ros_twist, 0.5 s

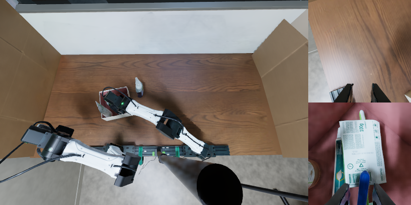R 302 279 79, 32 43 -84, 80 -60 0, 20. L 79 470 267, 19 53 -83, 94 -33 0, 19. Camera 28 31 907, 32 0 -95, -1 -100 0

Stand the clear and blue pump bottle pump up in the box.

right_twist: {linear: {x: 0.003, y: -0.077, z: 0.134}, angular: {x: 0.15, y: -0.27, z: -0.29}}
right_gripper: {position: 0.080}
left_twist: {linear: {x: 0.000, y: 0.000, z: 0.000}, angular: {x: 0.00, y: 0.00, z: 0.00}}
left_gripper: {position: 0.019}
